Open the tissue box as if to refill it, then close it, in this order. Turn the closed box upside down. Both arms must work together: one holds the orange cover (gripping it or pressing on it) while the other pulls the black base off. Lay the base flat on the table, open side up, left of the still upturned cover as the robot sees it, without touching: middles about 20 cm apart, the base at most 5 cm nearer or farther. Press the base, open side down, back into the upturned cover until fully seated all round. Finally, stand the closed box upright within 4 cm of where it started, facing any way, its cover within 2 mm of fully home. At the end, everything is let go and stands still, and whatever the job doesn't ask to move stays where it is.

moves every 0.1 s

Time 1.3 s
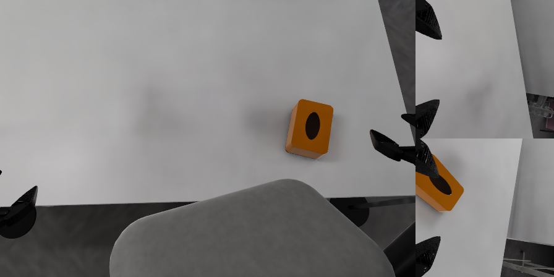C573 R606662316463556574590503543093e577655215 L391661282530559575593500463093e427642174

R498503503499496498471
R495507506498493497471
R491512512495487494475e534490497
R488516516494482492488e546484499
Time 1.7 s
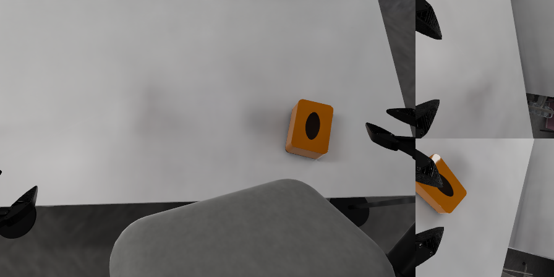C573 R604664320457561566584499555065e585652216 L391661282530559575593500463093e427642174

R486523518491476489500
R482529522489473487500
R481527526490471486500
R481527526490471487500e546463542
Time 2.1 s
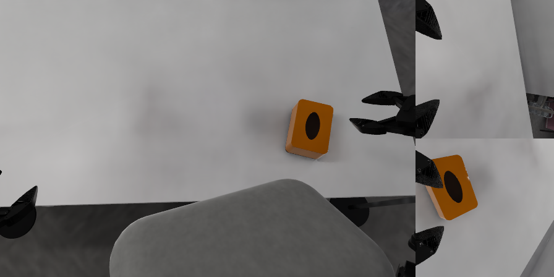C573 R598674328450576542560495580064e601645224 L391661282530559575593500463093e427642174

R482528525489473488500e539461547
R485531523489474486500
R483528516493483491500
R486524511497492496500
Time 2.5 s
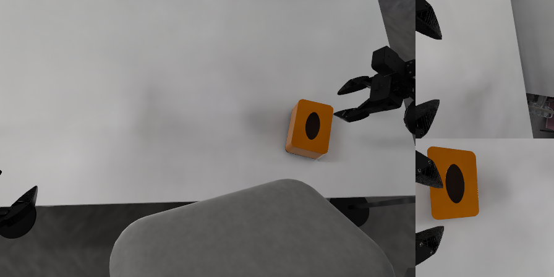C573 R591685337454587515529499596064e610633243 L391661282530559575593500463093e427642174

R490520505499497499500e501495508
R492515503e504495503
R499507500
R499502500
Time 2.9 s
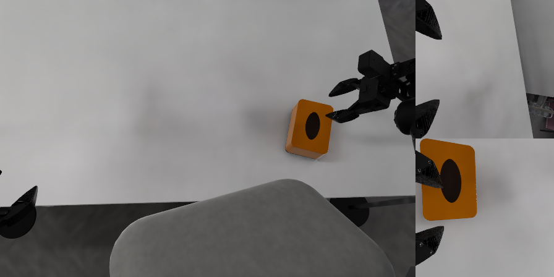C573 R587691338454588513526500596064e610632245 L391661282530559575593500463093e427642174

hold
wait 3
R498506502
R496511504
R491518505500498500500
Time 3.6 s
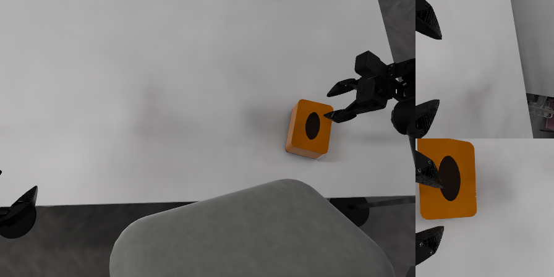C573 R586694340454588513526500597064e608632246 L391661282530559575593500463093e427642174

R488523506
R488524504
R488522503
R491516502
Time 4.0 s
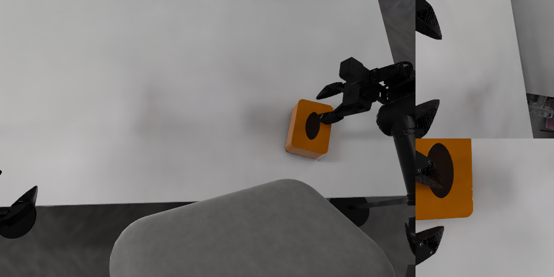C573 R582702341454588512525500597064e605634248 L391661282530559575593500463093e427642174

R493511501
R496507501
R497505501
R498503501
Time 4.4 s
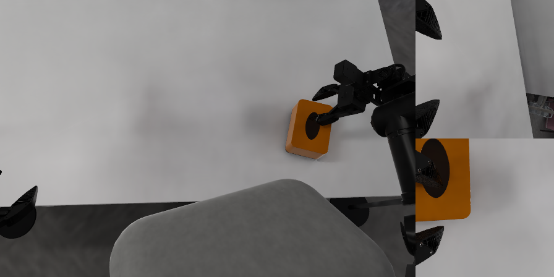C573 R580706342454588512525500597064e603635249 L391661282530559575593500463093e427642174

hold
hold
hold
R499500500500500500460
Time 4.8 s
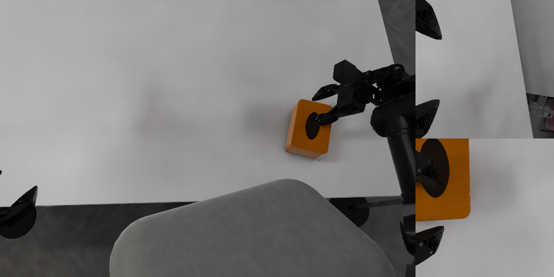C573 R580706342454588512525500597060e603635249 L391661282530559575593500463093e427642174

R500500500500500500460
R500500500500500500460
R500500500500500500460
R500500500500500500460
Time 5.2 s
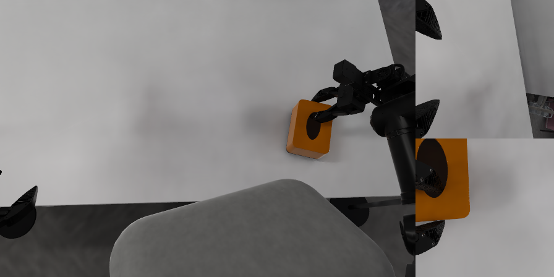C573 R580706342454588512525500597045e603635249 L391661282530559575593500463093e427642174

R500500500500500500460
R500495500
R500489500
R493478498
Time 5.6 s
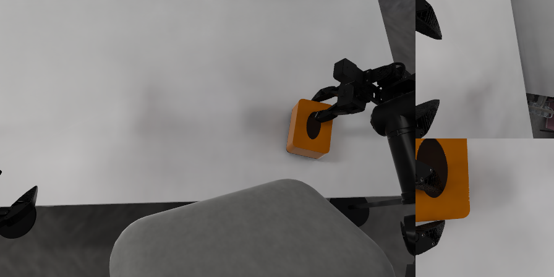C573 R580703341454588512525500597045e603635248 L391661282530559575593500463093e427642174

R488471496500499500490
R467479490501497500490
R451490485501496500490
R436498478500495501490
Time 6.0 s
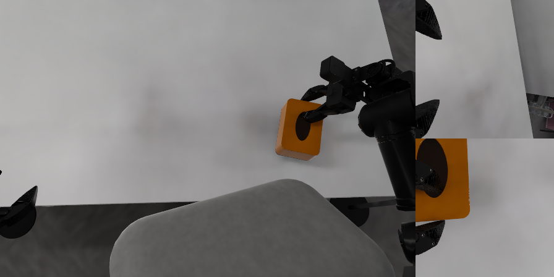C573 R565697337454588511523500597045e602638245 L391661282530559575593500463093e427642174

R434500476500495500490
R433499476500494500490
R432499477500494501490
R444504481500495501490
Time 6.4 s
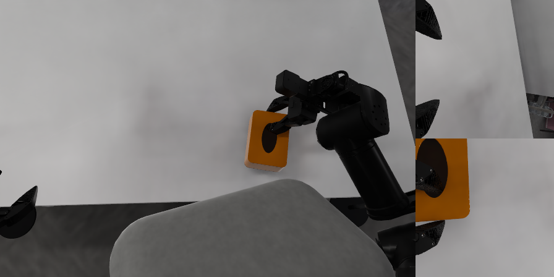C573 R542697329454588508518500598045e595643244 L391661282530559575593500463093e427642174

R455510484500496501490e487507500
R477516491
R490517495
R499515499
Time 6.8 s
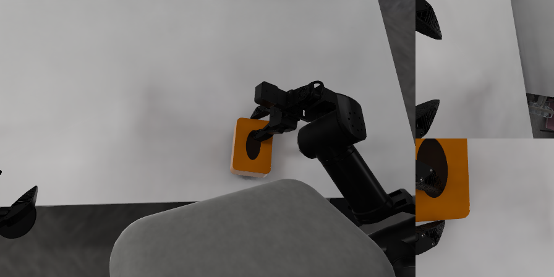C573 R531703326453588507514500599045e591646243 L391661282530559575593500463093e427642174

R499512498
R499507499
R499505498
R499502499
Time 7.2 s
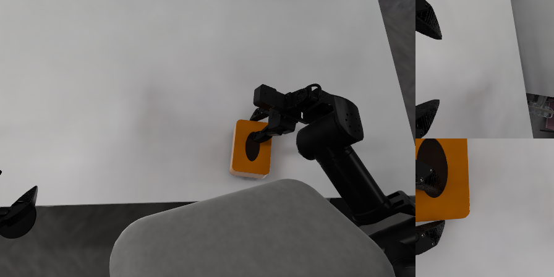C573 R531706325453588507514500599045e591646243 L391661282530559575593500463093e427642174

hold
hold
hold
R499500499500500500537 L507502502500502500484
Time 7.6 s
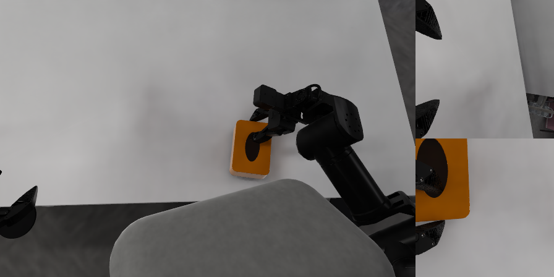C573 R531706325453588507514500599046e591646242 L391661282530559575593500463091e427642174

R499500499500500500537 L514505504500505499484
R503493499500500500533 L527509507501509499487
R507486499500500500517 L535512509501511498494e494491491
R516476498501501502505 L547516511500515497500e489489491
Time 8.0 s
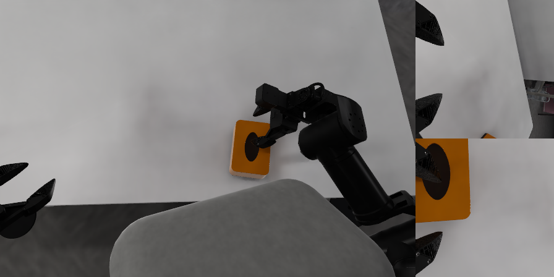C573 R532702324452588506514500599080e593646241 L403664285541557571587499451077e425641173

R522470497502503503500 L554520511500518498500
R530478494505510511500 L560520514501519497500
R533487490508515520500 L560521515501519497500e481498508
R541499484506518523500 L559519516501519497500e476498513
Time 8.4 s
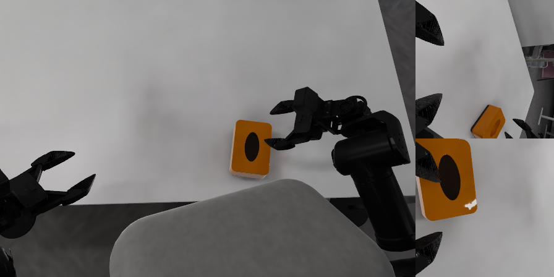C573 R540694323439577518525496597081e598646228 L423671291557555561574498432077e421640174

R541500484507519523500 L559520513500519497500
R536513485506518521500 L559519514501519497500
R530525486505516520500 L560519515501519497500
R514535491501510511500 L560519515501519497500
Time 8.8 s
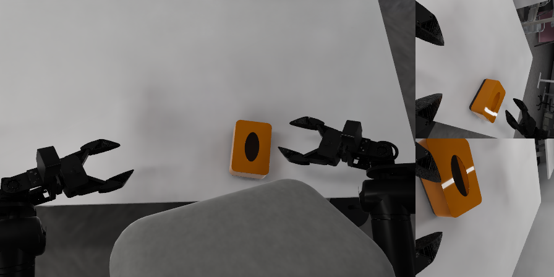C573 R553698317425550543549498587081e591649206 L449680297575551541550496413077e413643186

R501540497499505503500 L559518516502519497500
R493527501 L558519515501519497500
R494521500 L559519514501519497500
R497513501 L559518515501519498500
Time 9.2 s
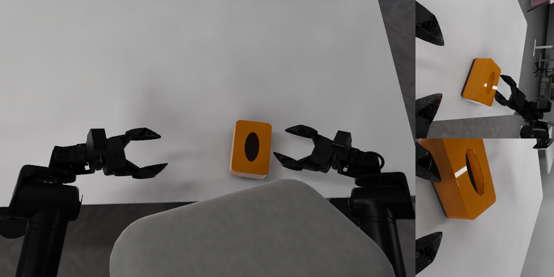C573 R552709317425549545551499586081e588650206 L472688303585548521525497403077e413649204

R498510501 L559518515501520498500
R499505501e506498503 L559517515502519497500
Re507497502 L559518515501519497500
L559521513501518497500
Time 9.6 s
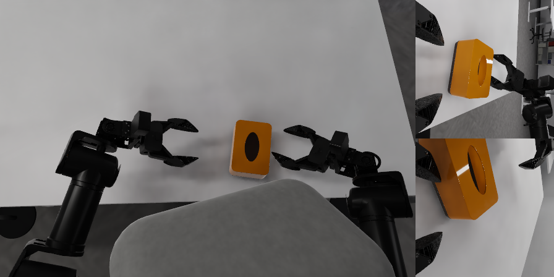C573 R551710318425549545551499586081e589650207 L493695308589545500501498400077e419652224

L559523514501516498500
L547526506500510499500
L535526501500505499500
L522523497
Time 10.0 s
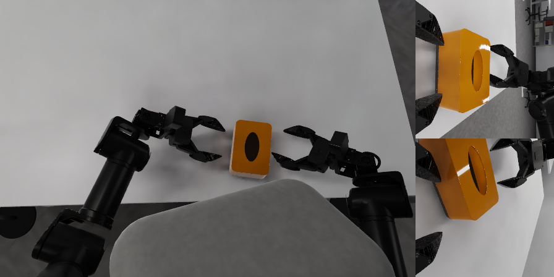C573 R551711317425549545551499586081e589650207 L513706311589543487485500401077e432652241

L516517497e504496511
L510510499e498496510
L505509498
L503504499
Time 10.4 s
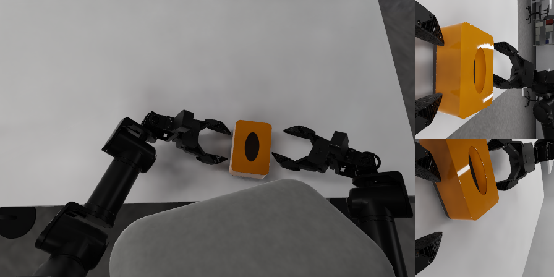C573 R551711317425549545551499586081e589650207 L516710311589543486485500401077e433651244

Re505498501 L502501500
Re505498501
hold
hold
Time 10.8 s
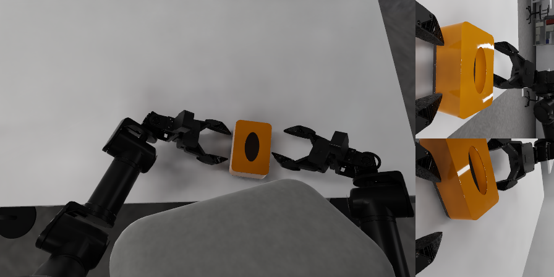C573 R551711317425549544551499586081e590650207 L517710311589543486485500401077e433651244

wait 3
R496500501 L504500500
R491500502500499500500 L508501499
R488501502 L511501498500499500500
R488500503 L510501498
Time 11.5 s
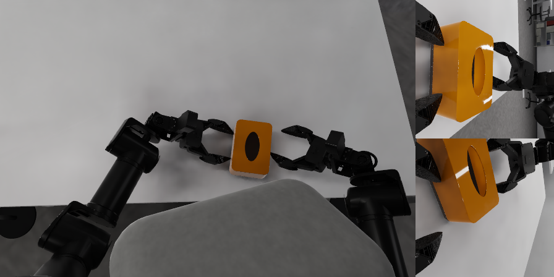C573 R550711318426550544551499586081e590650208 L519711311589543488486500401077e434651244

R487499502 L511500497e496498502
R485499501500498501500 L512499496e495498504
R483494499500496502500 L509495493500501500500
R481490497500496502500 L507490492499500499500
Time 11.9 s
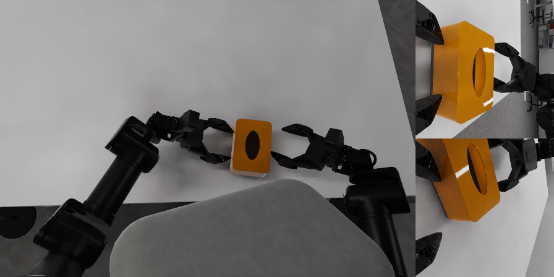C573 R550712319427552544551499586082e590650209 L519711312589545489489499401079e431651244

R480482498501495502500 L506483492507500496500
R479476500501494502500 L505477494514499494500
R478474500501494503500 L504474495521499492500
R477473502501494503500 L504472496527500491500e482501481
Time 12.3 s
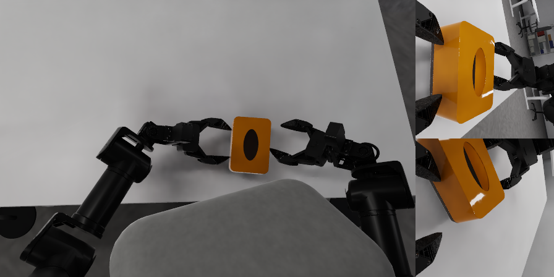C573 R548705320426552542548499588082e591650209 L517704313591541503492524403079e426652237

R477475501501494503500 L504474496529501491500e486500486
R477477502501494503500 L504477495529501492500
R477479501501494503500 L503480495529501493500
R476479502501493503500 L503480496529502493500
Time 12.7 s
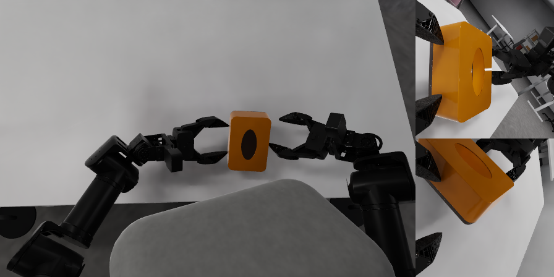C573 R545698322424552539545499590082e592649212 L515697314594528519497564423079e421651234

R476480502501494503500 L503482496529503494500
R476481502501494503500 L503482496530503495500
R475483501501493504500 L503484495530506495500
R476484501501493504500 L503486494530508494500
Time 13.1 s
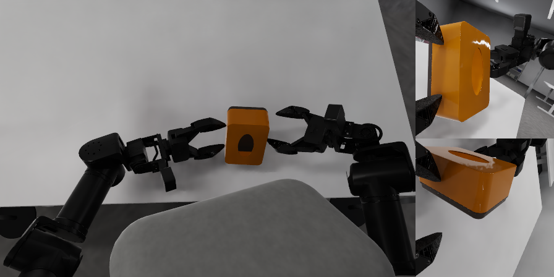C573 R542694324422552535540499591082e593649215 L512691316596512526499591459079e420650238

R476487500500494503500 L503489493530510495500
R477490499500494503500 L504490491529512497500
R477491497501494503500 L504493489529513499500
R478494496501494503500 L505497488530512501500
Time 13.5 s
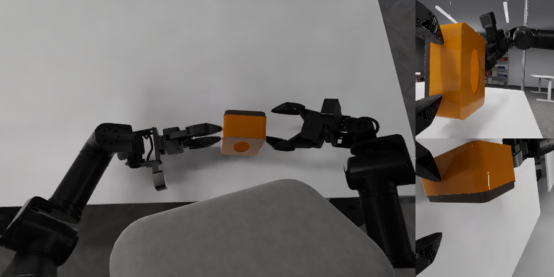C573 R539692325421552532537499593082e593649218 L510689316599501515499600504079e418646246

R479496494501494503500 L506501485529512503500
R479497494501494503500 L506503483529512504500
R478499492501494503500 L505506483529511506500
R477500491500494503500 L504507483528511507500
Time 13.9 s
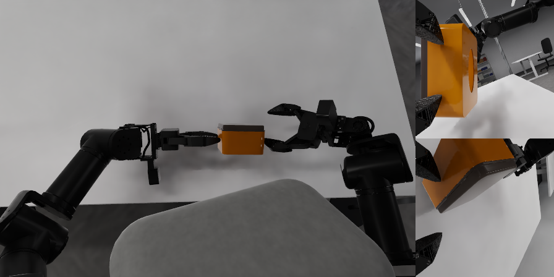C573 R537694324420552529534499594082e592650219 L508690313600504504495591541080e414643248

R477502490500494503500 L504509483528510508507
R477503490501493503500 L504510484528508509500
R476505488500493503500 L503511484527507510500
R476507488500494504500 L503512485527506511500
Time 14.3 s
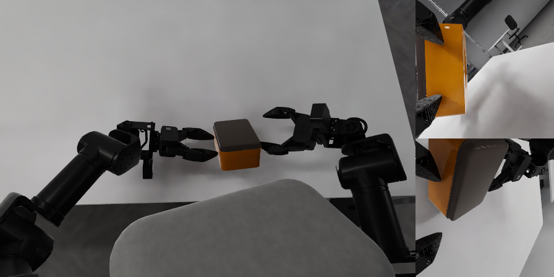C573 R534698323419552526529498596082e592650221 L506697308597523497488561578080e408641244

R476509488500494504500 L503511487527505511500e487499483
R477511487499494503500 L504510488526504511500e488499482
R478513488500494503500 L504508491526502511500
R478515488500494503500 L505507492527502511500
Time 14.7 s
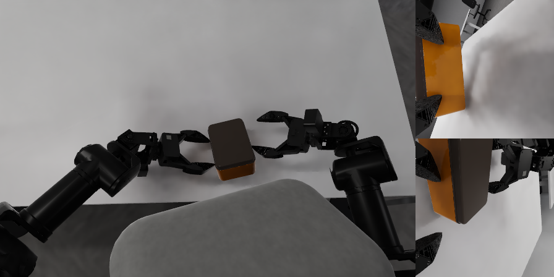C573 R531703321417551522525498597082e590650222 L503705305590544506482523596080e402640237

R480517488498495502500 L505506491521501508500
R481515490499495502500 L505505491516500506500
R483512492500495502500 L506503492510500503500
R484511493499496502500 L507501492506500500500
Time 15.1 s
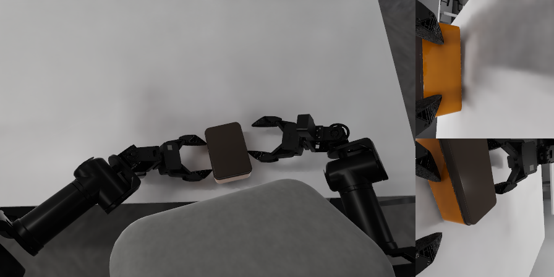C573 R528709319416551519521498598082e589651224 L501711304584552517479501598080e398639233

R486508494499497502500 L508500494503500498500
R486506495499497502500 L508499494501500497500
R489503496500497502500 L506497495500501497500
R493501496500498502500 L505496495500501497500
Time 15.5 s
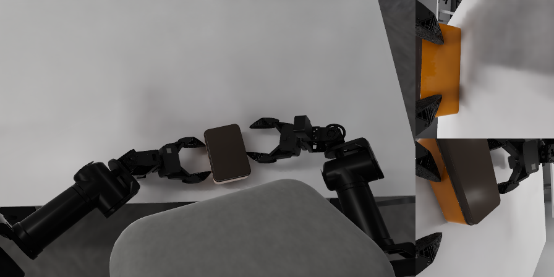C573 R527712318416551517519499598082e588651226 L500712303584552518479500598080e398639231

R498500498 L500496495
R503499500 L496497495
R503499501 L496498497
R502500501 L497499499e496496502
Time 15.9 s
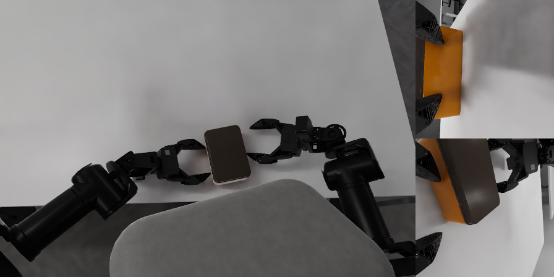C573 R528712318415550516518500598081e588651227 L500711301585550517480500598077e397638231

Le497496503
hold
hold
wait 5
R508500501500502500500 L497501501500500500490
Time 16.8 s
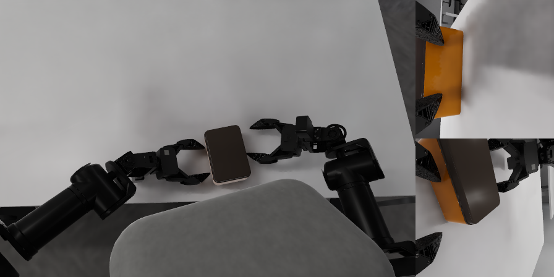C573 R528712318415550516518500598081e588651227 L499711301585550517480500598077e396638231

R515500501500503500500 L494501501
R516498485500508500500 L493498496500500499460
R513496469500513500500 L494493492501500498460
R512497453499516500500 L496491487500500497465
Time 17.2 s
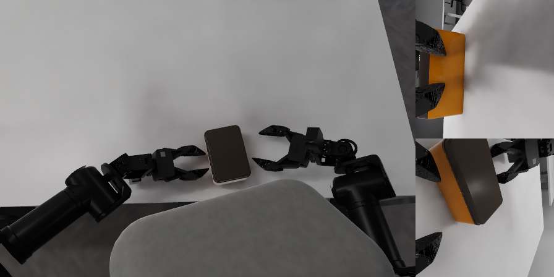C573 R534711314417549526529499596081e591650215 L497710300586548518480500598043e395636230

R513495448499518500500 L498489485500500497482
R506494448499518500500 L500489485501500497492
R501495448499517500500 L500488485501500497500
R483497467499510500500 L501490487500500497500
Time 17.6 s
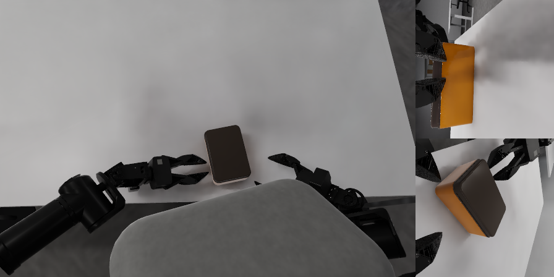C573 R536709293427550547554499584081e586643184 L497704294588543518480500598026e391633226

R468500486499503500500 L502492489
R467496501e499501501 L503496494
R476498503e506501505 L504498497
R486499504 L504500500
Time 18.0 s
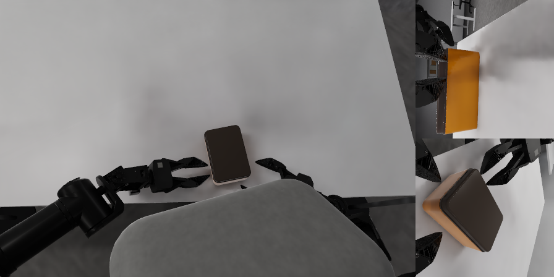C573 R526708292428550548555500583081e584642181 L498702292589542518480500598025e390633225

R489498505 L504500500
R495499504 L502501500
R497498502e505499502
Re506498501
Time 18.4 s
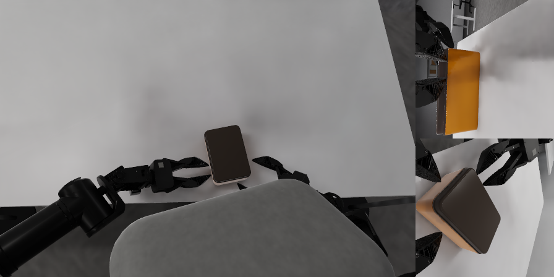C573 R524708293428550548555499583081e585643183 L499702292589542518480500598025e390633225

hold
hold
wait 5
R497500500 L503499501
R494500501 L506499502
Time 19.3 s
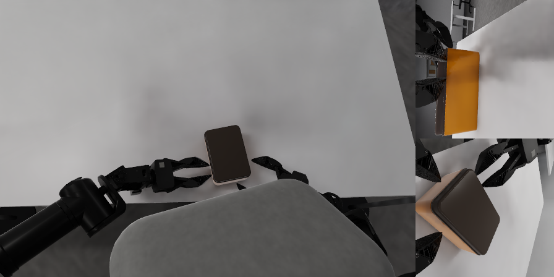C573 R523708293428550548555499583081e585643183 L500703292589543518480500598025e391633225

R493500502 L508498502
R493500503 L507499501
R495500502e507500505 L505499501
R495500501e509499505 L504499501
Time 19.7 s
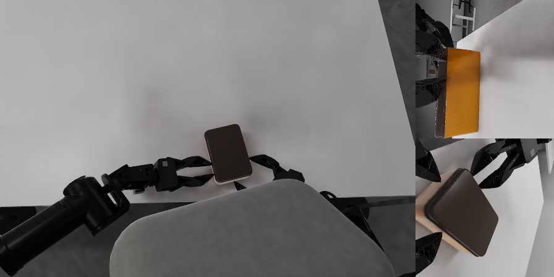C573 R522708295429550549556499583081e586643184 L501703293588543518480500598025e392634226

R495500498 L504499500
R495499498 L503499500
R495499497 L503499499
R495499497 L502499499
R495499496 L502499499
R495499496 L502499499
R495499497 L502499499
R495499497 L502499499
R495500498500499500490 L502499499
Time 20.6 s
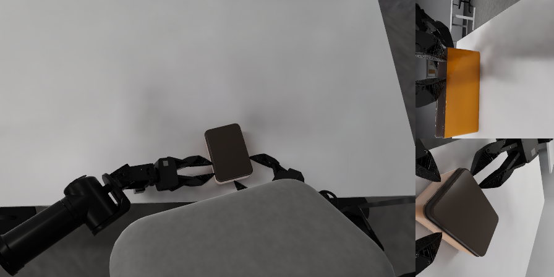C573 R522708295429550549556498583081e587643185 L502703293588543519479500598025e392634226

R494500499500499498490 L503499499
R494500498500499497491 L503498499
R493500498501498498493 L503497498
R493500497501498500493 L503495497
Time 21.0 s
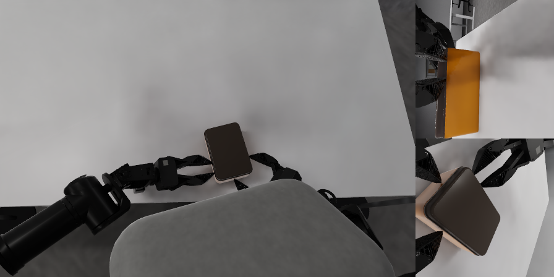C573 R522709296431553550556495583079e587643185 L502703294588543519479500598025e392634226

R493500496500499501493 L504494497
R493500496 L504493498
R493499496e505499502 L505493498
R493499496e506499502 L505492498
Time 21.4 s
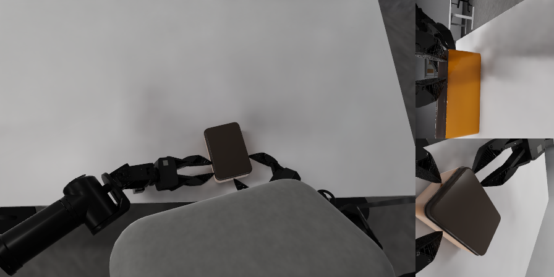C573 R522709296432553550556494582079e588643185 L502702293588544519479500598025e391634226

R493499495 L505491498
R493499496499498501504 L505490499
R493499496 L506491499
R493499495 L505492499
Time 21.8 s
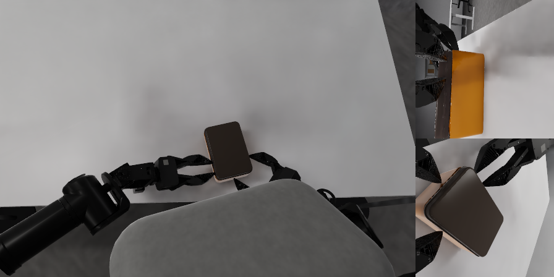C573 R522709297432553550556494583078e589643186 L502700293588544519479500598025e391633226

R492499495 L505493499
R492499495 L505493499
R492499495 L505492499
R492499495 L505491499
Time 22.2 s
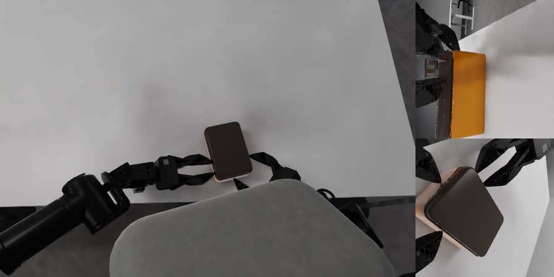C573 R522709297432553550556494583078e589643186 L502700293588544519479500598025e391633226

R492499495 L505492499
R492499494 L505493499
R492499494 L504493499
R492499495 L504493499
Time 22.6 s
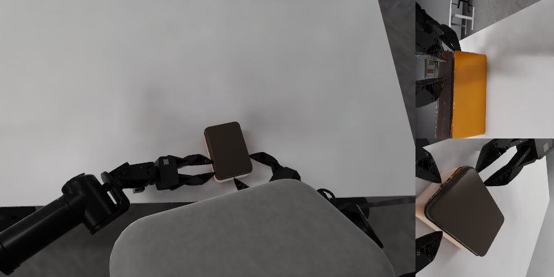C573 R522709297432553550556494583078e589643186 L502699293588544519479500598025e390633226

R492499495 L505494499
R492499495 L505495499
R492499494 L504495499
R492499494 L504495499
R492499495 L504495499
R492499495 L504495499
R492499495 L504495499
R492499494 L504495499
R492499494 L504495499
R492499494499498501508 L504493499497493497500
R492499494 L503491499493486497500
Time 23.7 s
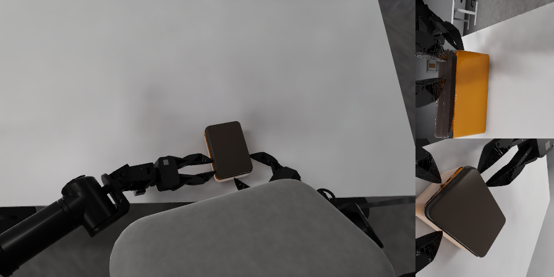C573 R522709297432554550556494582078e589643186 L502698294587543524472504596025e390632225

R492499494 L502492497492484497500
R492499494 L502491497492483497500
R493499494 L502492497492483496500
R493499494 L502491497492484496500
